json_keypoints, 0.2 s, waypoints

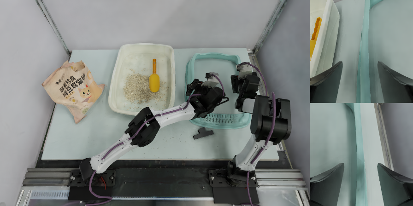R 461 -427 81, 90 -25 -35, -11 -92 37, 60. L 430 -170 92, 97 8 -24, 0 -94 -34, 61. Camera -174 5 949, 51 3 -86, 1 -100 -3
{"right": {"points": [352.4, -397.3, 122.9, 465.2, -390.0, 66.1, 456.3, -464.0, 95.5]}, "left": {"points": [314.1, -180.3, 120.7, 430.3, -208.3, 78.8, 430.3, -132.1, 106.1]}}

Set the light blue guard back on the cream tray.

{"right": {"points": [358.8, -405.3, 100.0, 471.6, -397.3, 43.0, 462.8, -472.2, 72.8]}, "left": {"points": [320.1, -174.2, 86.4, 435.4, -202.1, 41.8, 436.5, -126.4, 71.2]}}
